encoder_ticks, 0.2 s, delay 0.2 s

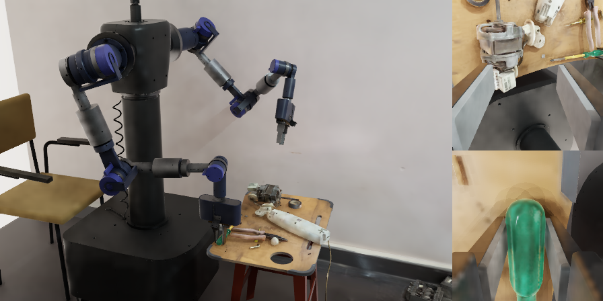R joints 108 -97 -82 -78 -6 94 102, 391 -235 17, 0 1 -100, -100 4 0, 23. L joints 46 78 -65 -89 -51 103 -50, 504 190 286, -2 -43 -90, -4 -90 43, 41. Camera 947 -1673 937, -33 88 -34, 94 35 0
3274,950,1114,1164,1981,3121,3213,23,2573,2933,1308,1034,1463,3224,1475,41

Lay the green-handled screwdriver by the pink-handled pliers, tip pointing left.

3274,950,1114,1164,1979,3117,3213,40,2573,2936,1310,1035,1463,3223,1477,40
